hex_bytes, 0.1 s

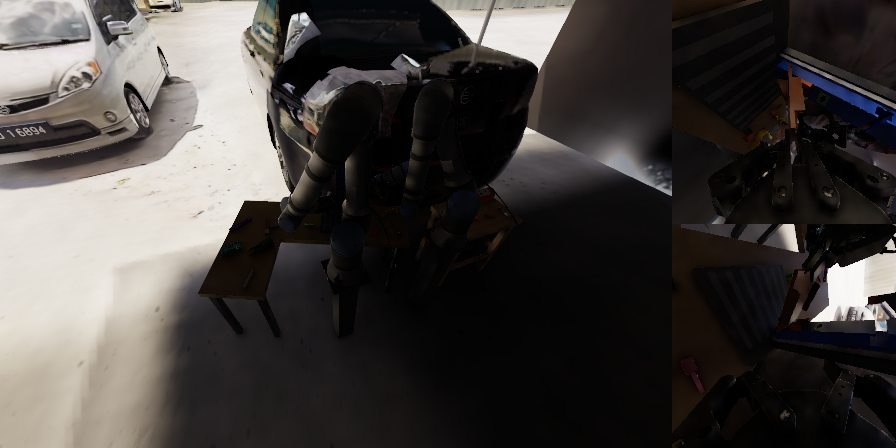R 120 802 1020, -73 64 24, -59 -76 27, 87. L 25 795 908, 74 44 51, 1 -77 64, 10. Camera 1448, 0 71 70, 100 0 0

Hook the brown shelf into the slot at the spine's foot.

8008008008008008000208007FD7F97FB803809FE9
